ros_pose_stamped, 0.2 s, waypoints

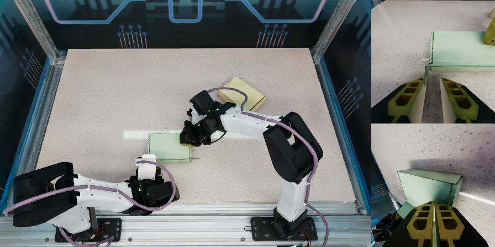R 283 7 52, -2 57 -82, 2 -82 -57, 0. L 191 122 35, 82 2 -58, 3 -100 0, 24. Camera -163 7 951, 50 -1 -86, -1 -100 0
right_pose: {position: {x: 0.2828, y: 0.0075, z: 0.0525}, orientation: {x: -0.954, y: -0.013, z: 0.006, w: 0.300}}
right_gripper: {position: 0.0000}
left_pose: {position: {x: 0.1905, y: 0.1224, z: 0.0353}, orientation: {x: -0.888, y: -0.012, z: -0.460, w: 0.007}}
left_gripper: {position: 0.0245}

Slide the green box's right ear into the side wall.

right_pose: {position: {x: 0.2816, y: 0.0076, z: 0.0486}, orientation: {x: -0.955, y: -0.008, z: 0.012, w: 0.298}}
left_pose: {position: {x: 0.1899, y: 0.1198, z: 0.0354}, orientation: {x: -0.889, y: -0.001, z: -0.459, w: 0.009}}
left_gripper: {position: 0.0242}
